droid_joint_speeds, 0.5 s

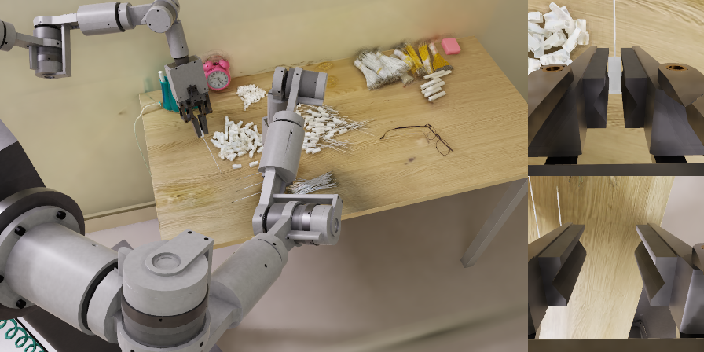R joints 156 -92 -109 -43 24 102 53, 509 -118 127, 1 0 -100, -31 -95 0, 33. L joints 41 84 -59 -63 -51 88 57, 491 171 99, -9 -34 -93, -97 23 1, 7. Camera -33 -652 1188, 40 43 -81, 73 -68 0

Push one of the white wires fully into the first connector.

[0.00, 0.00, 0.00, 0.00, 0.00, 0.00, 0.00, 0.54, 0.14, -0.04, -0.35, 0.12, -0.01, 0.05, 0.59, 1.00]
